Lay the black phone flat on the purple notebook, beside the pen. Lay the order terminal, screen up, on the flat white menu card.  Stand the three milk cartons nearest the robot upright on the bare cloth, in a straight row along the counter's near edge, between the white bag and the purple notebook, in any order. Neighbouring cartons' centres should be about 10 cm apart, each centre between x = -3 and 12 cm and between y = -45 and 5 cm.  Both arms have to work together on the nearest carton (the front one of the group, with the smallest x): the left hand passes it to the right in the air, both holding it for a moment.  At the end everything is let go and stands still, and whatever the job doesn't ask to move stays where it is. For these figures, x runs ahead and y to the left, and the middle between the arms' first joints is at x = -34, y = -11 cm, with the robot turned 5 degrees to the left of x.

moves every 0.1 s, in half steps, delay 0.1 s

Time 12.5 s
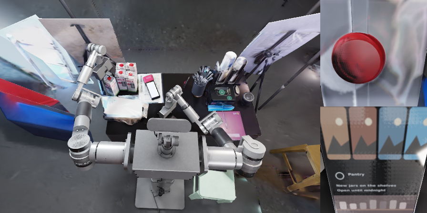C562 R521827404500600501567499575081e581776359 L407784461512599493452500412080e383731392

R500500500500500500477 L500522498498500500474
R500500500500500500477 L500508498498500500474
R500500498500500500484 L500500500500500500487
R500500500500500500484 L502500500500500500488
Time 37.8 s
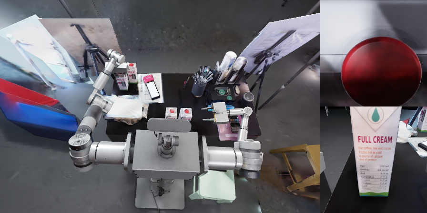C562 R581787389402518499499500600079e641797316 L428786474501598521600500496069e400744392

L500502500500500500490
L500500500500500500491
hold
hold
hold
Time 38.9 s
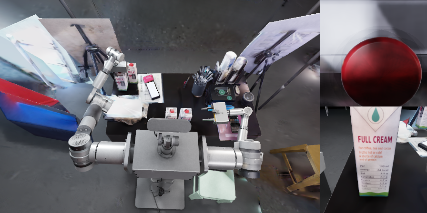C562 R581787389402518499499500600079e641797316 L428777470501598518600500495068e400742393

L557430429504534500490
L574466419502544498490
L582490416502548498490
L584502412500548500490e532540489
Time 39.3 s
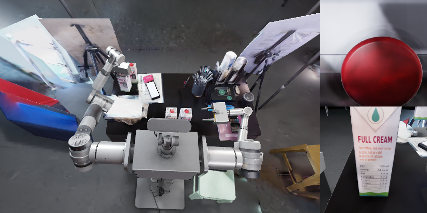C562 R581787389402518499499500600079e641797316 L440765455506598519595500470068e401743393

L586502410500548500490e534534490
L588502410500550498490
L586502412502550500490
L586502410502548500490
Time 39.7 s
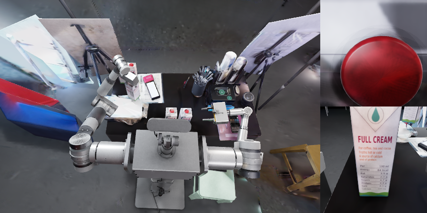C562 R581787389402518499499500600079e641797316 L457766437512598515578500438068e407749391

L586500408500550498490e522504501
L586500410500550498490e518494505
L580500412502548500490
L582500410502548500490
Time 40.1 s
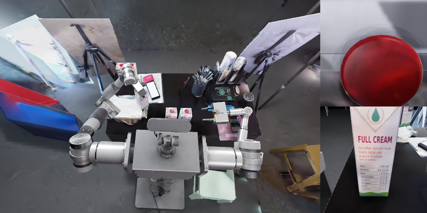C562 R581787389402518499499500600079e641797316 L475767418517598510551500414068e413750391

L586500408500550500490e536482506
L586504410500550500490e532478509
L578508414502548500490
L565544429502538500490
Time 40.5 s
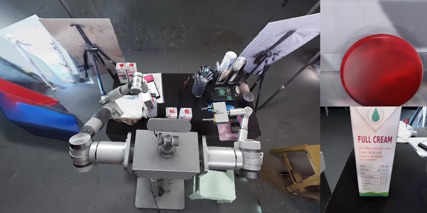C562 R581787389402518499499500600079e641797316 L492768399520598503517500402068e421749391

L550576446500528500490
L523574469498514502490
L505558488
L500528498
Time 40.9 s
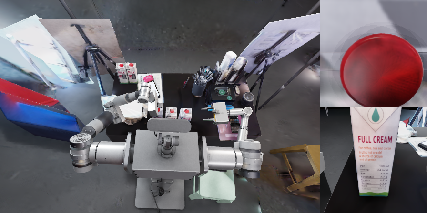C562 R581787389402518499499500600079e641797316 L501780390520598500500500400067e426756388

L500508498e504516492
Le506510494
hold
hold
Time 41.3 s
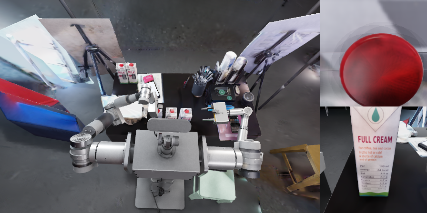C562 R581787389402518499499500600079e641797316 L501783390519598500501499400067e425759386

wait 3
L500510500
L500518500
L498522500
L498524500e503530480
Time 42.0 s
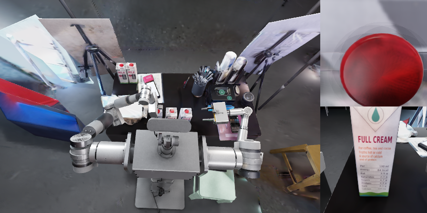C562 R581787389402518499499500600079e641797316 L501785390520598500501500400068e425760385

L498516500500502500514e507526484
L504506496498502498513
L502500498500500500505
hold
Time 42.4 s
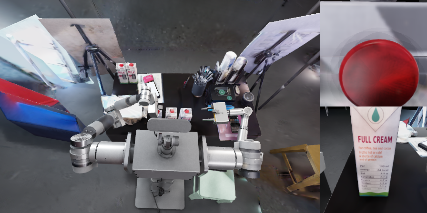C562 R581787389402518499499500600079e641797316 L501787390520598500500500400080e425763383

hold
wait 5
L500482500
L500462500
L496422504
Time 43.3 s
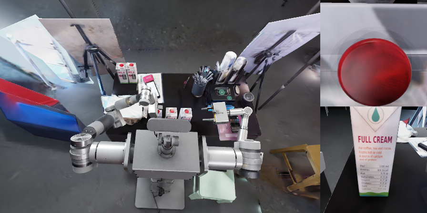C562 R581787389402518499499500600079e641797316 L501785390520598500500500400080e427761384

L492394506
L463402524
L432422537e432430541
L436452537e418440536
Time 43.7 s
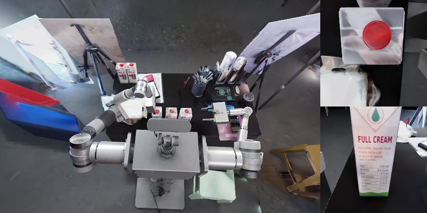C562 R581787389402518499499500600079e641797316 L495767392520598499499499400080e428751389

L448470534
L475486517
L492494506
hold
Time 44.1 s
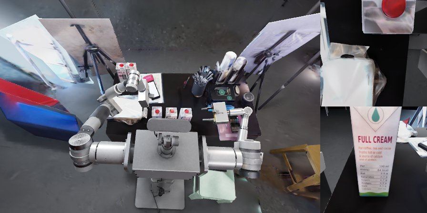C562 R581787389402518499499500600079e641797316 L487761397521598500500500400080e418744393

hold
hold
hold
hold
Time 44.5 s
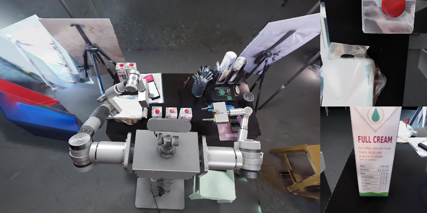C562 R581787389402518499499500600079e641797316 L487761397520598500500500400080e418744393

hold
hold
hold
hold
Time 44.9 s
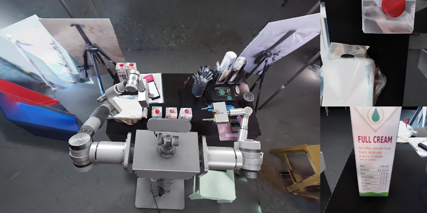C562 R581787389402518499499500600079e641797316 L487761397520598500500500400080e418744393

hold
hold
hold
hold
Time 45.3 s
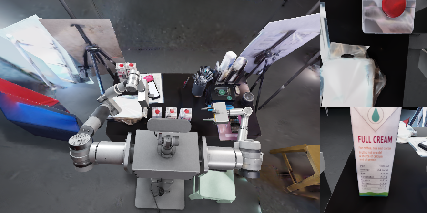C562 R581787389402518499499500600079e641797316 L487761397520598500500500400080e418744393

done
